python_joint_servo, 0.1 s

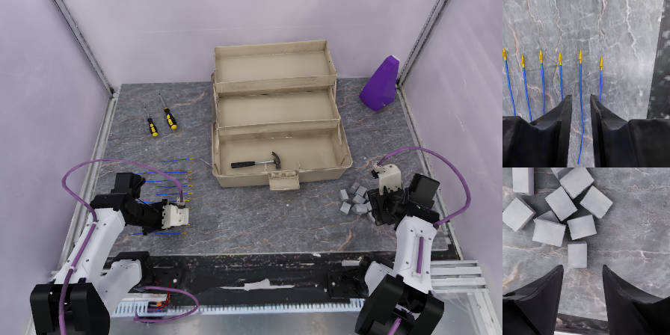R joints -28 51 28 -35 -21 -41, 201 -366 72, 60 9 -80, 30 -95 12, 42. L joints 3 52 29 -56 34 90, 155 246 64, 18 -56 -81, -98 -5 -18, 17. Camera -166 -18 943, 50 3 -86, 2 -100 -2
right.servo_j([-0.493, 0.893, 0.492, -0.620, -0.363, -0.722])
right.gripper.move(0.042)
left.servo_j([0.054, 0.910, 0.507, -0.981, 0.588, 1.569])
left.gripper.move(0.017)

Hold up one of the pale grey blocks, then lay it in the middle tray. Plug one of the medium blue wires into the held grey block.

right.gripper.move(0.041)
left.servo_j([0.087, 0.927, 0.486, -1.030, 0.608, 1.628])
left.gripper.move(0.016)
